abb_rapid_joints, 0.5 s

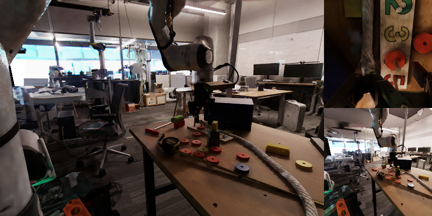R joints 4 32 8 -100 -6 133 -67, 661 126 54, 2 -1 -100, -99 17 -2, 48. Camera 65 -296 269, 64 74 -22, 76 -65 -2
MoveAbsJ [3.9,32.2,7.8,-99.8,-5.6,132.6,-66.6], vmax, fine, tool0;
g_MoveTo 47.8;

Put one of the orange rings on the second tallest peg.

MoveAbsJ [8.6,23.5,1.9,-107.9,-0.3,132.1,-22.7], vmax, fine, tool0;
